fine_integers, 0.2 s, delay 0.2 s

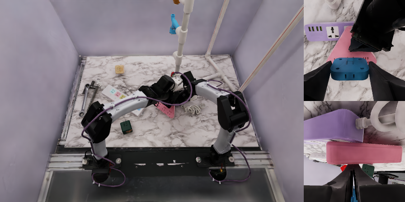R 329 -84 64, 12 42 -90, -91 -31 -26, 0. L 311 -56 145, 51 -49 -71, -70 -72 -1, 65. Camera -168 40 952, 50 -1 -87, -1 -100 0
32938,-8412,6400,-22420,15218,1929,0,31138,-5595,14490,24737,-10105,10239,6493

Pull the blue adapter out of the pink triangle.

32217,-10003,3982,-23149,15929,1623,0,30986,-5571,15223,24706,-10068,10256,2346
